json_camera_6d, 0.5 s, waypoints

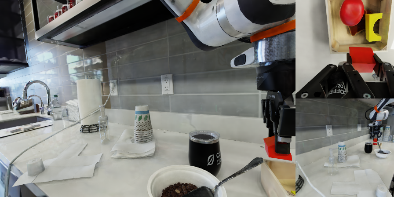R 276 96 306, 5 100 7, -42 9 -90, 34. Camera 268, -6 -99 -9
{"arm": {"position": [0.276, 0.096, 0.306], "rotation": [0.905, -0.018, -0.426, -0.423, 0.091, -0.902], "gripper": 0.034}}

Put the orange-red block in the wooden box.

{"arm": {"position": [0.296, 0.108, 0.309], "rotation": [0.920, -0.023, -0.391, -0.386, 0.108, -0.916], "gripper": 0.000}}
